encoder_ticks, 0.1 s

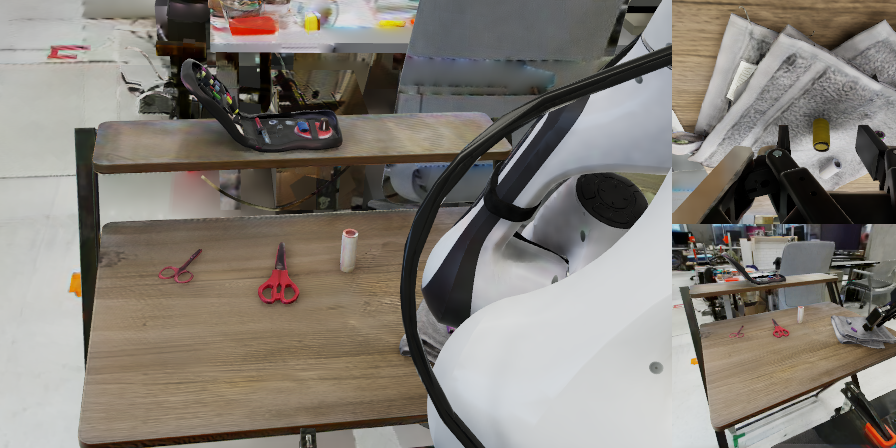R joints -41 35 24 -146 -2 206 -27, 529 -101 43, 50 5 -86, -9 100 0, 53. Camera -254 204 704, 83 -10 -54, -9 -99 5
1586,2450,2322,388,2028,4395,1736,53

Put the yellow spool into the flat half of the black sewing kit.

1585,2444,2323,383,2028,4393,1737,52
